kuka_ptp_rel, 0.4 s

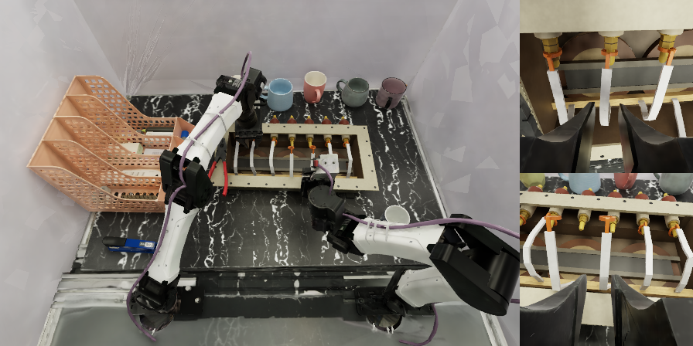R joints 51 84 31 41 50 8, 325 -100 151, 99 2 -12, 2 -100 2, 26. L joints -25 141 146 -79 -1 -24, 443 76 126, 27 -10 -96, -3 -100 9, 22. Camera -94 31 847, 51 2 -86, 1 -100 -2

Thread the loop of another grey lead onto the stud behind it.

R: PTP_REL {A1 -0.12, A2 0.95, A3 0.00, A4 1.43, A5 0.27, A6 -0.22}
R: GRIP(26.6)
L: PTP_REL {A1 -0.01, A2 -0.06, A3 -0.49, A4 -0.08, A5 -0.09, A6 0.01}
L: GRIP(21.8)
